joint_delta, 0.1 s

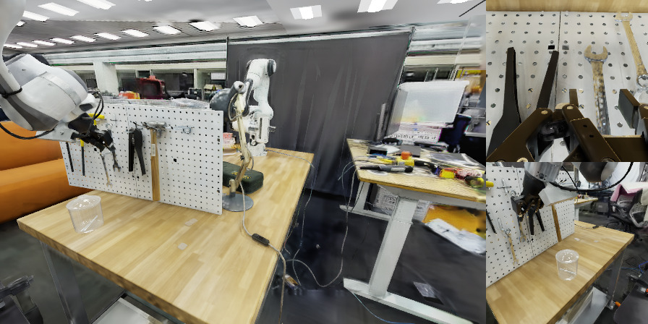R joints -2 15 36 -126 -75 162 81, 540 368 247, 57 15 -81, -26 97 -1, 45. Camera 151 -462 459, 83 46 -32, 50 -87 4

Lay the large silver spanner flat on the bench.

R519574487562469484499501
